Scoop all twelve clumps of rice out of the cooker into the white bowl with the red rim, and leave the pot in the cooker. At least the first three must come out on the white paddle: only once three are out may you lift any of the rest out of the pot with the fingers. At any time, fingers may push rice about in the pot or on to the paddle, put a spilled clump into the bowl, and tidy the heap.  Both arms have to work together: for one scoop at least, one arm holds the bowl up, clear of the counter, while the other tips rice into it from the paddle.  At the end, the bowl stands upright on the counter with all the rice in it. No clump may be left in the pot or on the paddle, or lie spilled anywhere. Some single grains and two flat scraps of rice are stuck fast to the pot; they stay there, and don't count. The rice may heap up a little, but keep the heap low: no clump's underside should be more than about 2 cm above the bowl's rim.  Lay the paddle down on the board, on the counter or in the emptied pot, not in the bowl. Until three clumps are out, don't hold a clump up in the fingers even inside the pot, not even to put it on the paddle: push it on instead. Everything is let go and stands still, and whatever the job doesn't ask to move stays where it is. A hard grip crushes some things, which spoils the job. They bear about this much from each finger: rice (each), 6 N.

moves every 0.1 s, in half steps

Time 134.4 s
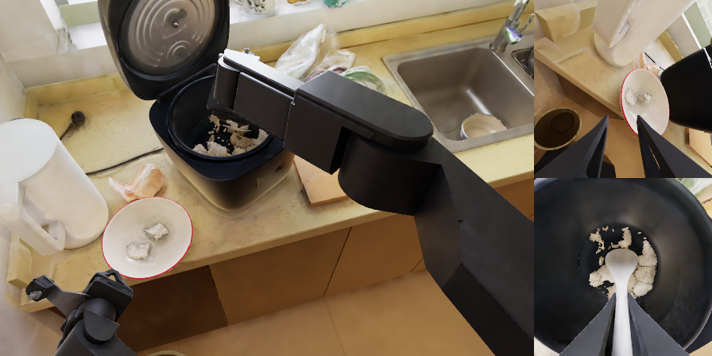C557 R484656385488597521598515484016e540591324 L430673306479563575559447561040e464675205

R515508504
R510508501
R504504501
R501504498
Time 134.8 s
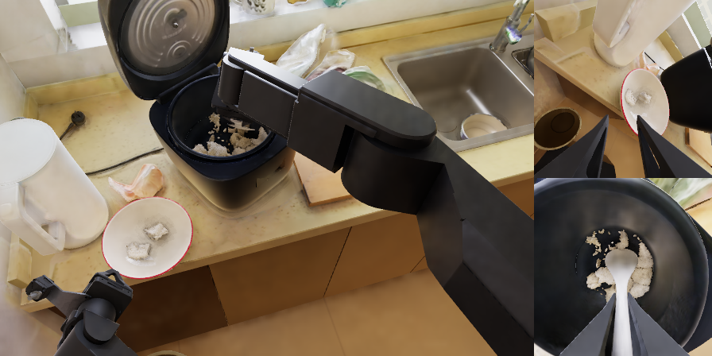C557 R486656386488597521597515483016e541591324 L430673306479563575559447561040e464675205

R499504498
R497504497
R499504498
R499504498
R499504498
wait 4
R499506498
R497512497502500499490
R497514497
R494516492504500495490
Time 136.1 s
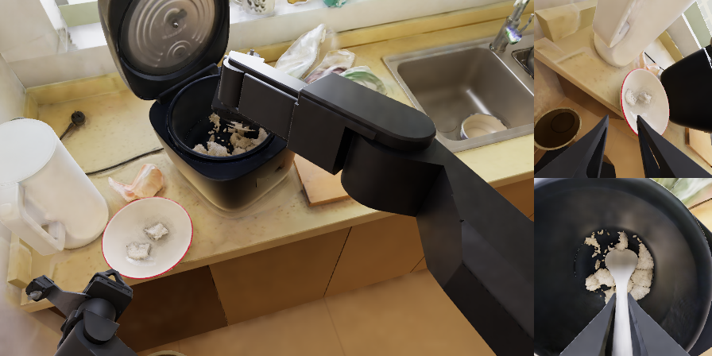C557 R486657386489597522597515483016e541592324 L430673306479563575559447561040e464675205

R491518489504500493490
R487518488504498493490
R483514487504498495490
R485518485504498495490
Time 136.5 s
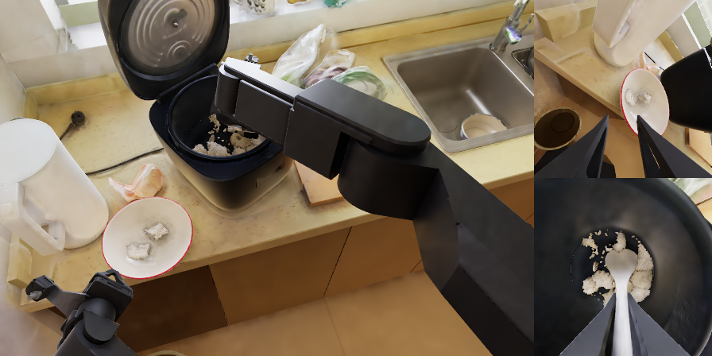C557 R486659386492596525597513482016e540594323 L430673306479563575559447561040e464675205

R487522486
R487522486502498499490
R500500500
R500500500500500500490
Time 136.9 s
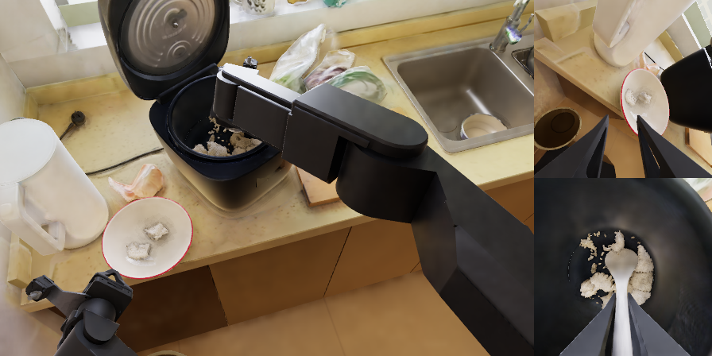C557 R486661386493596528598512482016e539595323 L430673306479563575559447561040e464675205

R499496502
R498496501
R496496499
R496496499
R492500498502500499490
